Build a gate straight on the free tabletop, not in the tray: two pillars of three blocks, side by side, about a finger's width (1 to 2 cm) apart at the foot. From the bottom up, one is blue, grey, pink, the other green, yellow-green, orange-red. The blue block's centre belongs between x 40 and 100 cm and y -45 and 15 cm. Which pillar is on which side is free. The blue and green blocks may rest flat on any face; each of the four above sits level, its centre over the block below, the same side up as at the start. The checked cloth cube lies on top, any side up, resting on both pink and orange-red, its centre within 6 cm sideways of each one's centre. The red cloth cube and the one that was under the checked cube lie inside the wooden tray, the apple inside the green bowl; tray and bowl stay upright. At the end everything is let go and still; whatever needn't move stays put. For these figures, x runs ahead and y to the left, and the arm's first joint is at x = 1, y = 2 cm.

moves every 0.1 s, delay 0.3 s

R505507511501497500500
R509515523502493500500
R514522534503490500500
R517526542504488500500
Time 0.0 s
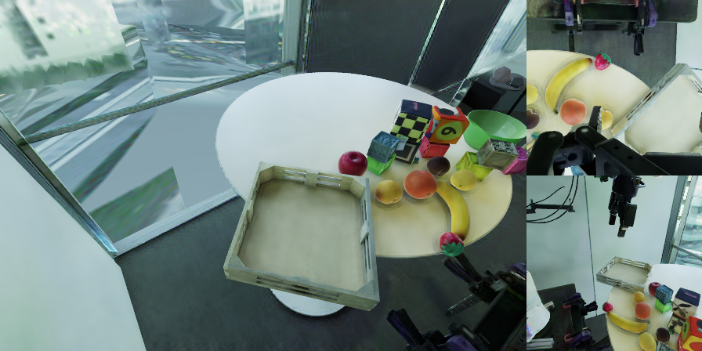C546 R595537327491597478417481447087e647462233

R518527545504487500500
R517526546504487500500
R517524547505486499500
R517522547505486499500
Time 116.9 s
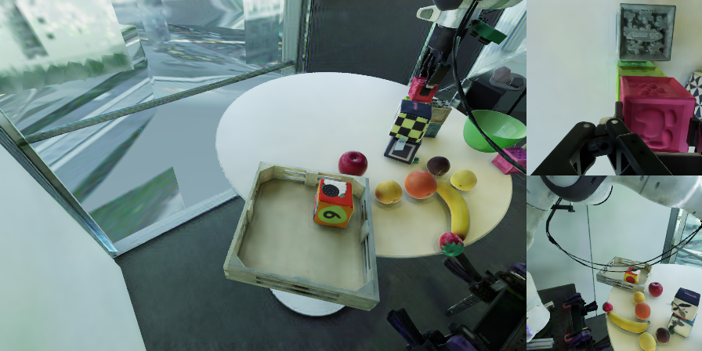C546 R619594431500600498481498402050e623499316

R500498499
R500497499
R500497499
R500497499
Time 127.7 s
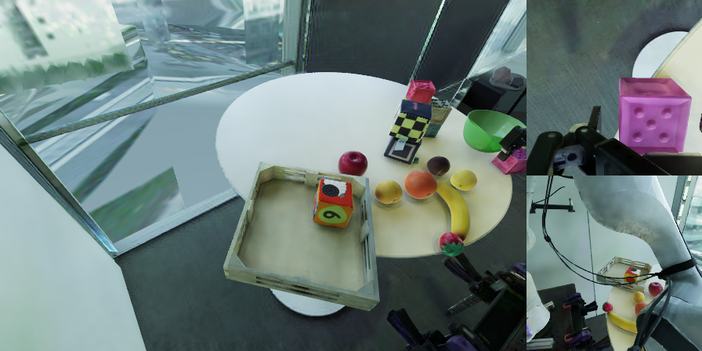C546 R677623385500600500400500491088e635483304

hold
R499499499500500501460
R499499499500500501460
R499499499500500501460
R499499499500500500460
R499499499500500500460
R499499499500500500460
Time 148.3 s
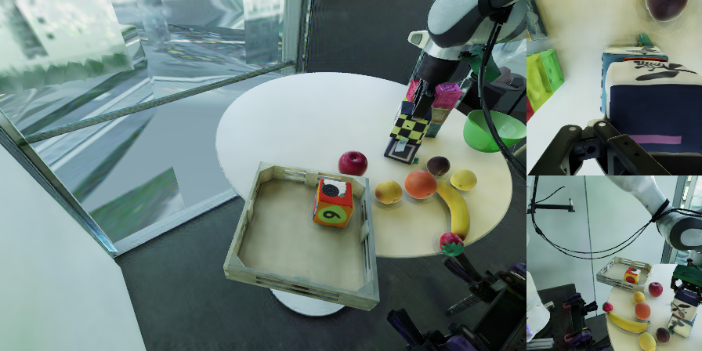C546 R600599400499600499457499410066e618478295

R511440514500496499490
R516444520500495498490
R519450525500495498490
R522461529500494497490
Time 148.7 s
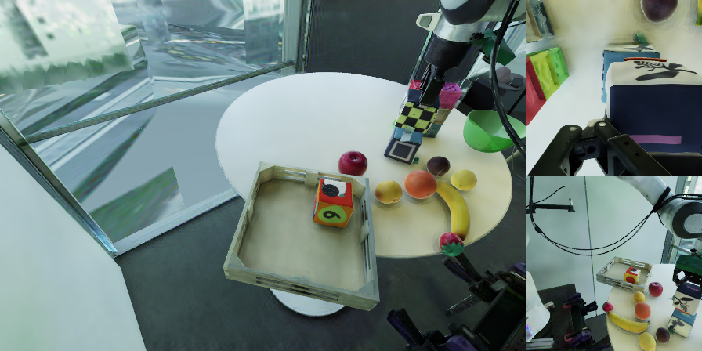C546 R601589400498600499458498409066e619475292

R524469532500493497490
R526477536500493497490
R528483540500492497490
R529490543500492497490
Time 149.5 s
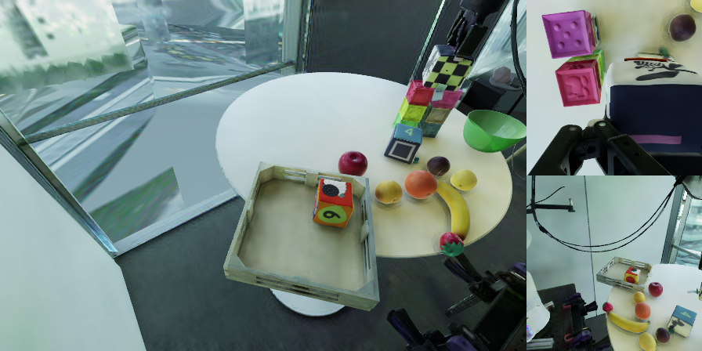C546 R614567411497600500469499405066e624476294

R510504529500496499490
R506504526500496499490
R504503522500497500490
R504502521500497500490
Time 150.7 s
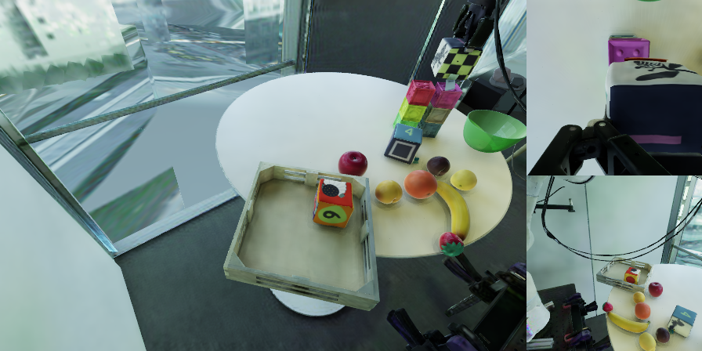C546 R627568426500600500479500402066e626486307

R497501509
R497501509
R498501509
R498500508
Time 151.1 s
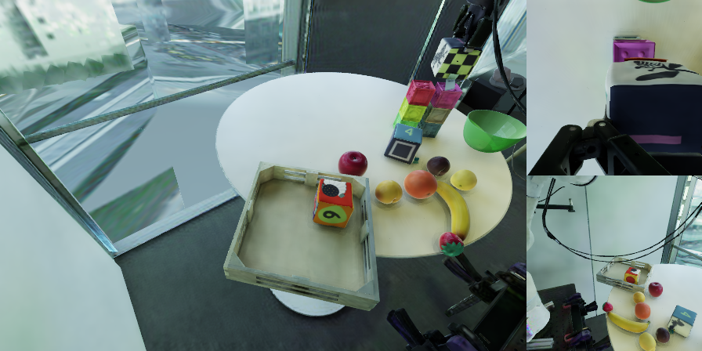C546 R628568427500600500480500402066e627487308

R499499506
R499498503
R500497500
R500498499
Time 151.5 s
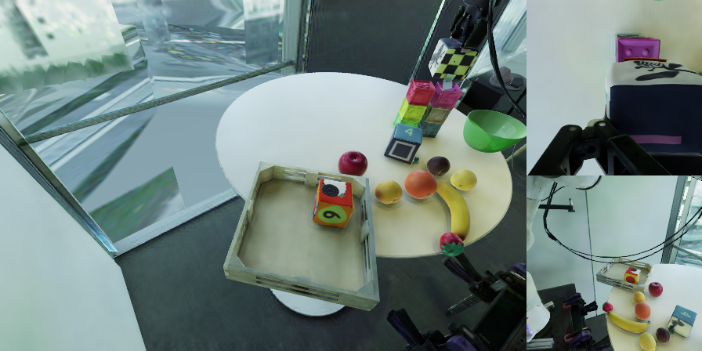C546 R627569429500600499480499402066e627489310

R500499498
R500500498
R500500498
R500500498
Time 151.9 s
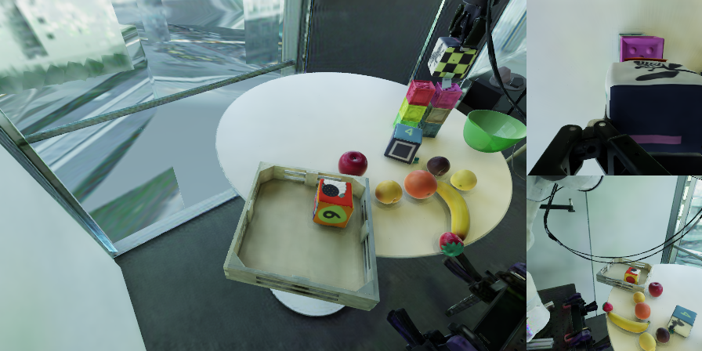C546 R627568430500600500480500402066e627490310

R500500498
R500500498
R500500498
R500500498
R500506498
R500511498
R500511498
R500513499
R500514501
R500514503
R500514505
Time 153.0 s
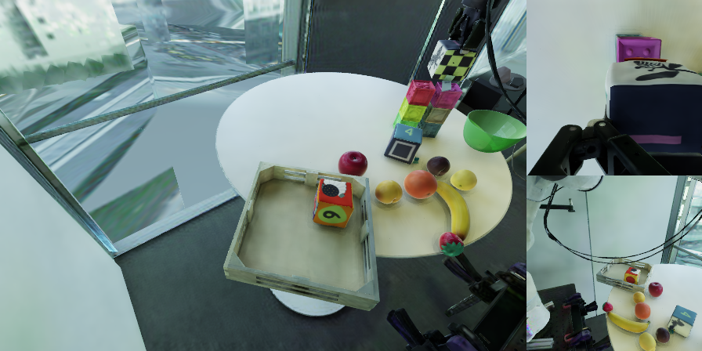C546 R627570429500600498480498402066e627490310

R500514506
R500512506
R500511506
R500511506
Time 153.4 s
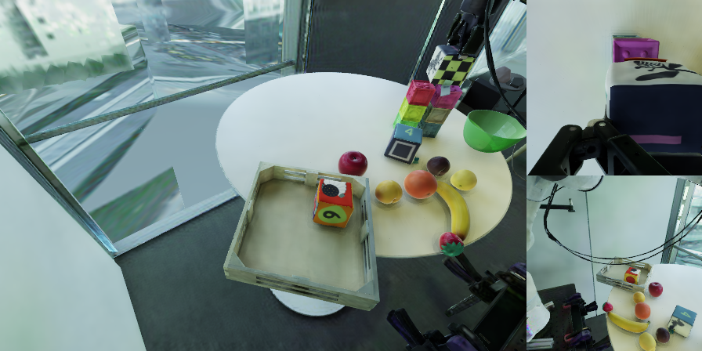C546 R627573428500600497480497402066e627490311

R500509506
R500507506
R499505506
R499504506
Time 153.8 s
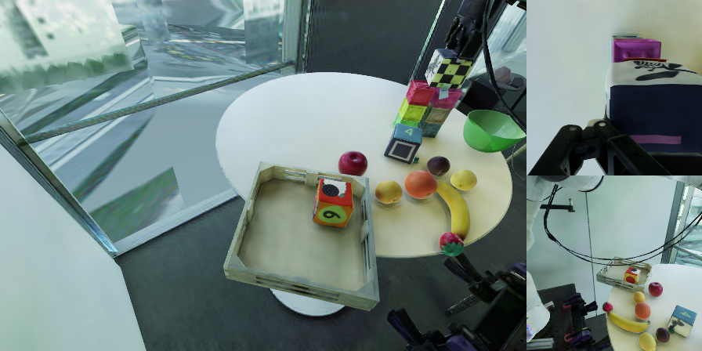C546 R627575428500600497480497402066e627491311

R500504505
R500503503
R500501502
hold
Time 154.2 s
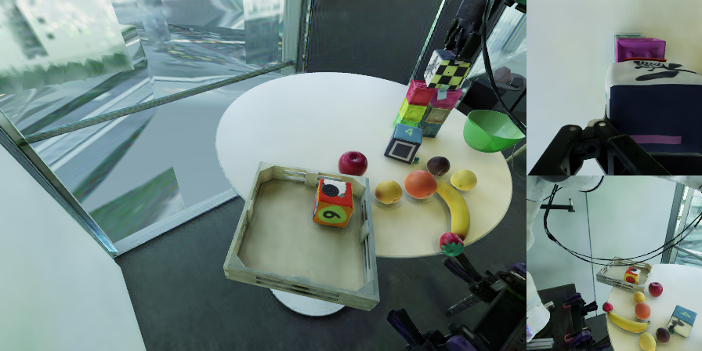C546 R627576429500600499480499402066e627491311

hold
hold
R500499500499499500522
R500499500499499500522
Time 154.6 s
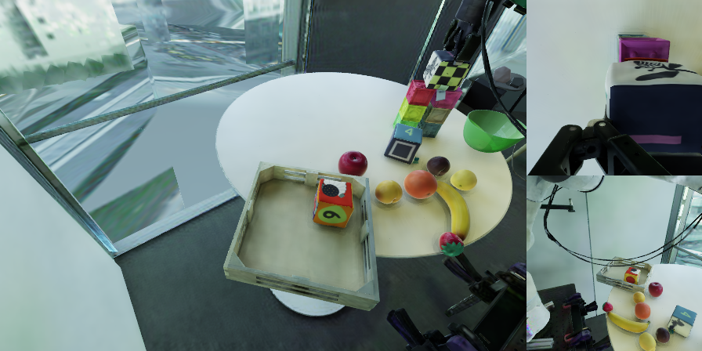C546 R627577429500600500480500402066e627491311

R500499500499499500522
R500499500499500500513
hold
hold
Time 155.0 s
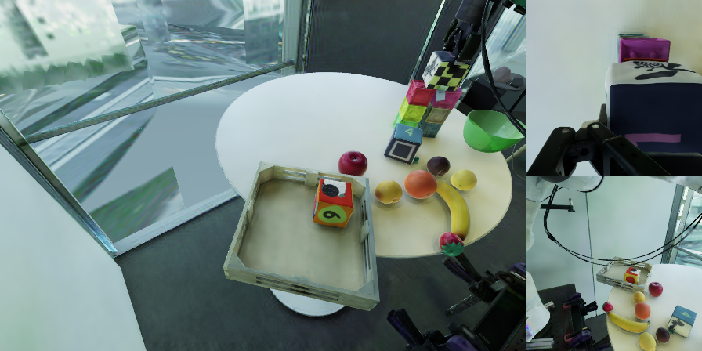C546 R627577429500600500481500402079e627491311

hold
hold
hold
hold
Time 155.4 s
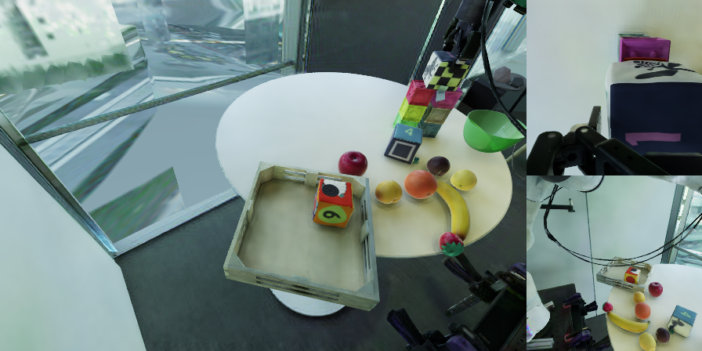C546 R627577429499600500481500402088e627491311

hold
hold
hold
hold
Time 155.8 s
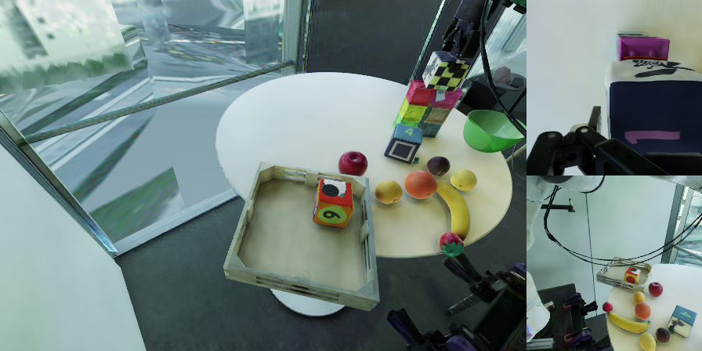C546 R627577429499600499481499402088e627491311

R500485498
R498470497
R492457491501503500500
R488448485501505500500
R482452476501508500500
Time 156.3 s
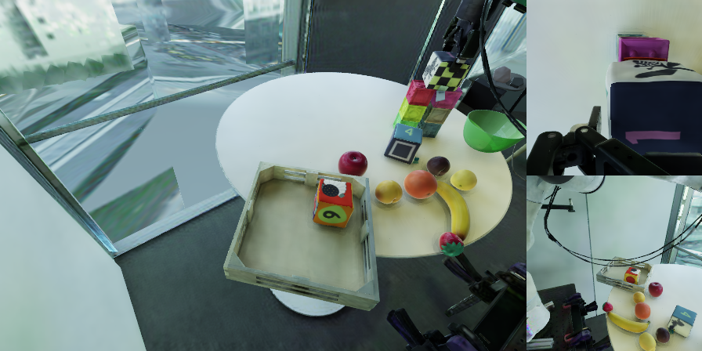C546 R627575429500600499481499402088e627491311

R477458470500510499500
R473473464500512499500
R472486458499513498500
R473500454499513498500
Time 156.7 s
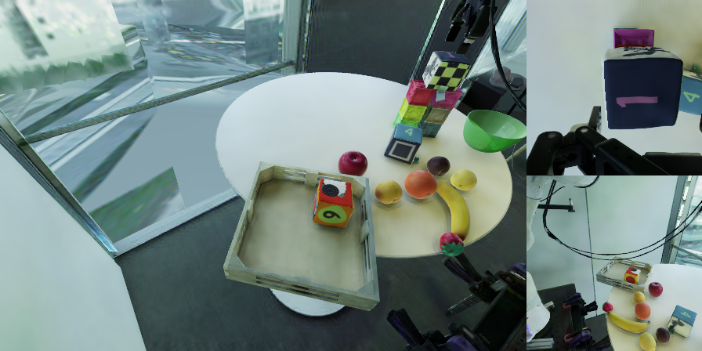C546 R623562427498600500478500403088e626488308

R475509453499513497500
R478518455501513497500
R480525458502512497500
R484531462502511497500
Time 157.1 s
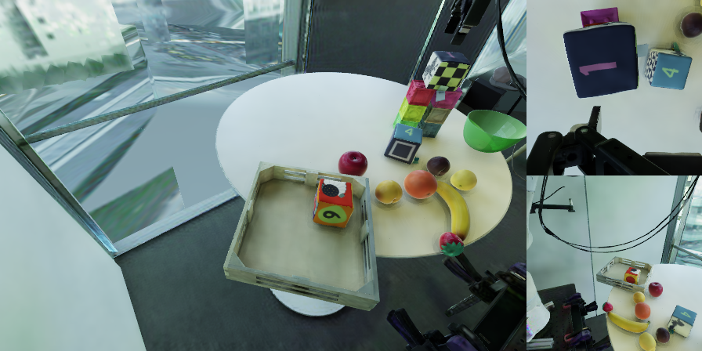C546 R613557419497600498467498406088e624481301

R486535464502510498500
R490539469503508498500
R492541472503507498500
R493542476503506498500
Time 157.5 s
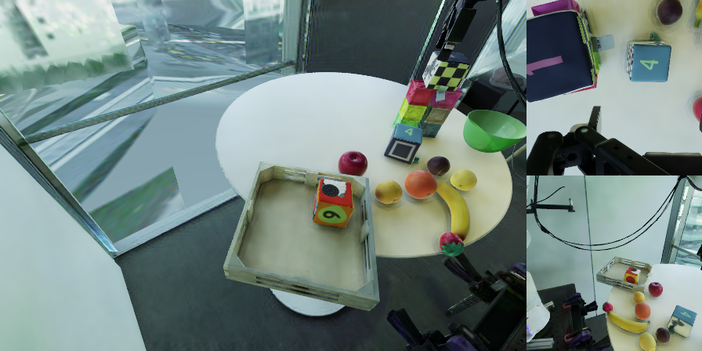C546 R606564411498600497457496410088e621477295

R494542478503505498500
R495543482503503498500
R496544486503503498500
R497543490503502499500
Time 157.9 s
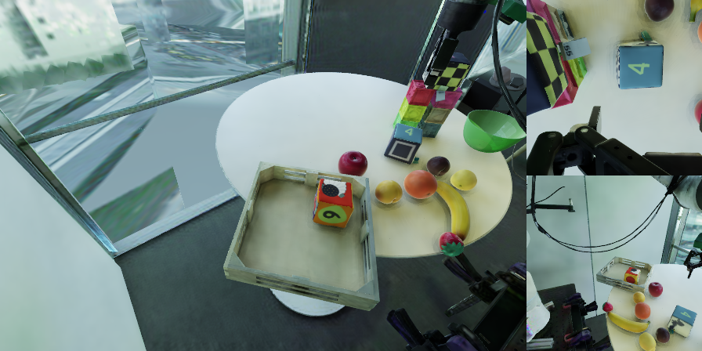C546 R603576405498600497451496413088e620476294

R498540493503501499500
R497534494503501499500
R497523495503501500500
R496518496503501500500
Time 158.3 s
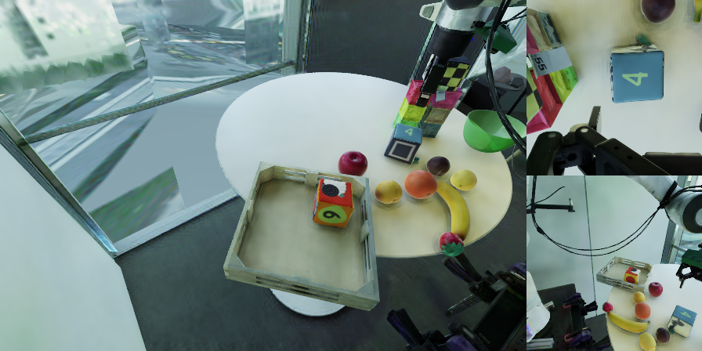C546 R602588402499600497450497414088e619477295

R496515496503501500500
R495515495503501500500
R495515495
R495515495
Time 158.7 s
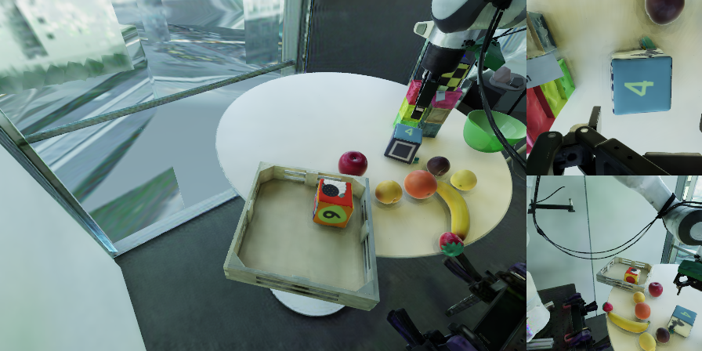C546 R603596402500600497450498414088e618479297

R495514495
R496513495
R496512495
R496509495
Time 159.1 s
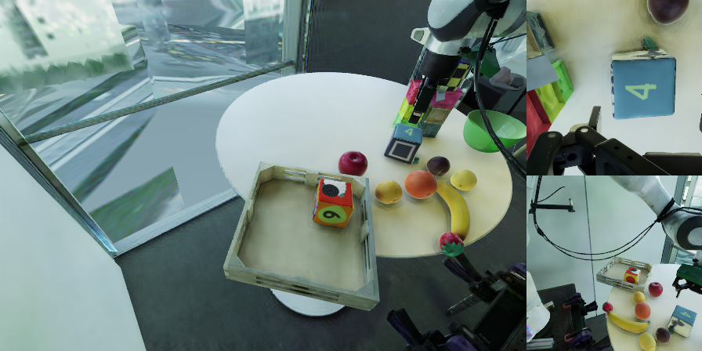C546 R603599402500600497450498414088e617480298

R496506495
R495504495
R495503495
R496502495
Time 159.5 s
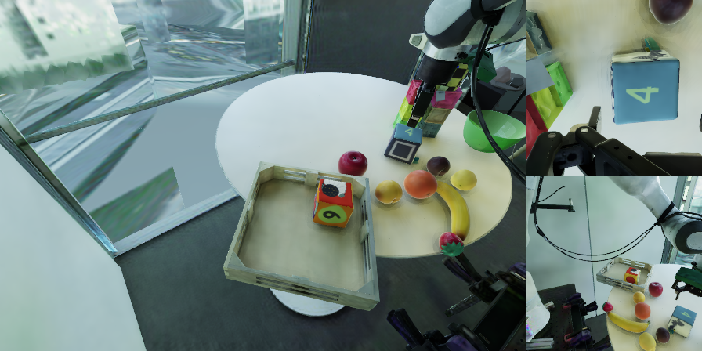C546 R603602402501600497450498414088e617481299

R498500495
R500497496
R501495497
R501495498
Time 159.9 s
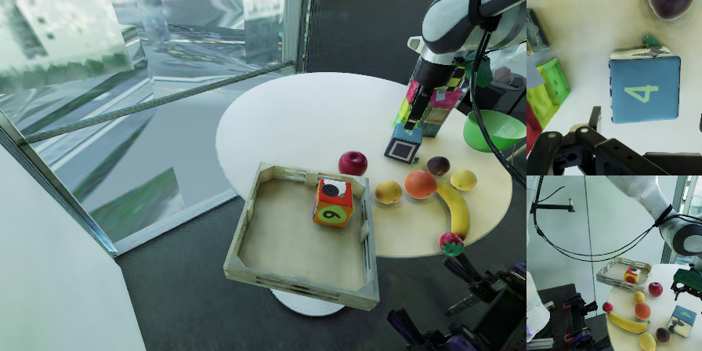C546 R601604402500600499449499414088e617481299

R501497499
hold
hold
R501502500
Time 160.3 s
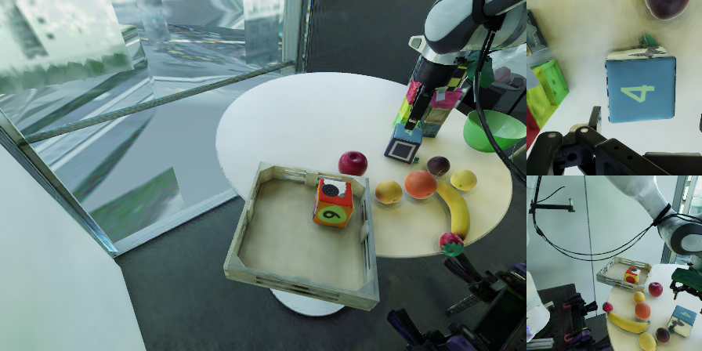C546 R601602401500600500449500414088e617480298

R501502501
R501502501
R501501501
R500501501
R500501501
hold
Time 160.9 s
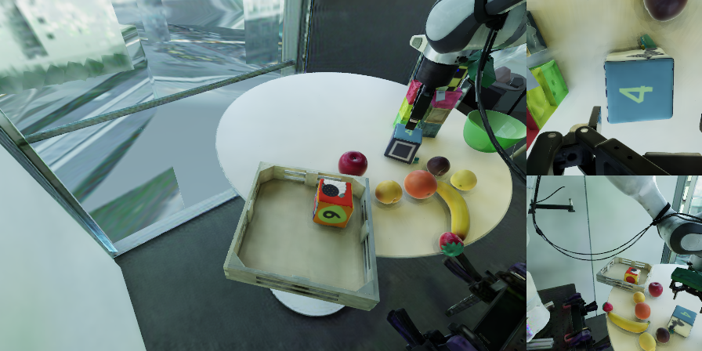C546 R602602401500600500449500414088e617479297

hold
R501508502500497500500
R501515503500494500500
R501526503500495500500
R501531503500495501500
R502528503500496501500
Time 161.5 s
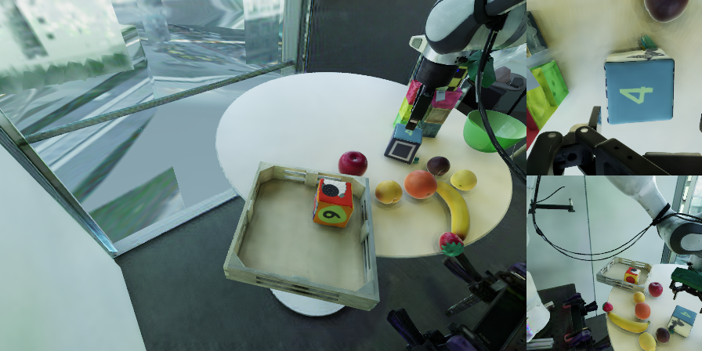C546 R602603401500600500449500414088e617480298

R502525503500497501500
R502521504500497502500
R501517504500497502500
R501514504500497502500
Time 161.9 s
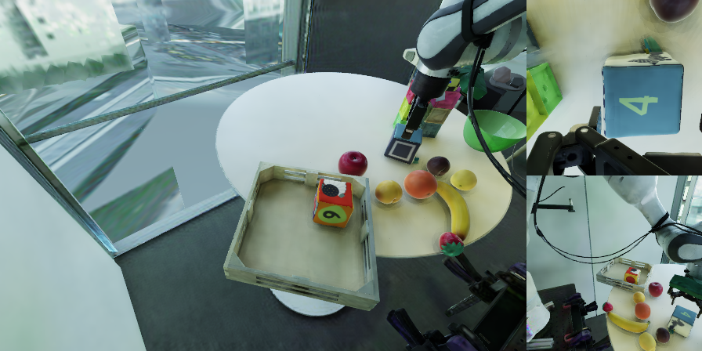C546 R602610400501600499451500413088e616482301

R500512505501498502500
R500509505501498503500
R499509505501498503500
R500510504500498503500
